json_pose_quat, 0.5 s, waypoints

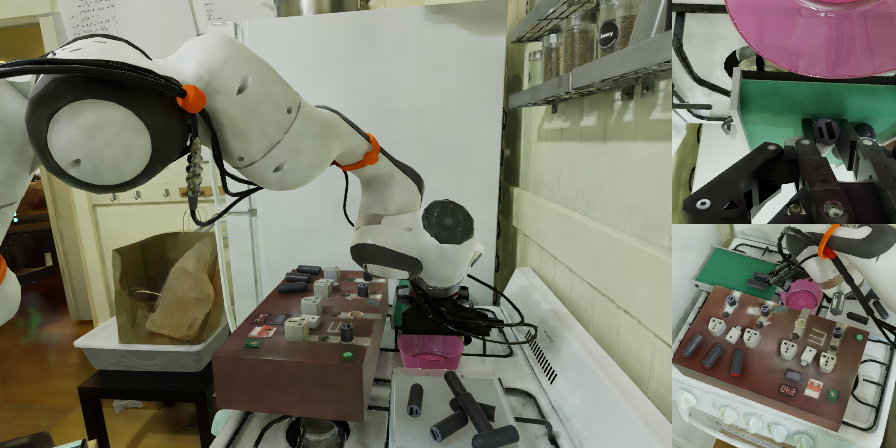R 746 109 81, 38 63 -67, -86 52 0, 21. Camera 278 -530 420, 38 90 -20, 92 -39 -4
{"arm": {"position": [0.746, 0.109, 0.081], "rotation": [0.353, -0.449, 0.796, 0.199], "gripper": 0.021}}

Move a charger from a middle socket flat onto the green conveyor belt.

{"arm": {"position": [0.754, 0.099, 0.087], "rotation": [0.365, -0.431, 0.801, 0.198], "gripper": 0.001}}
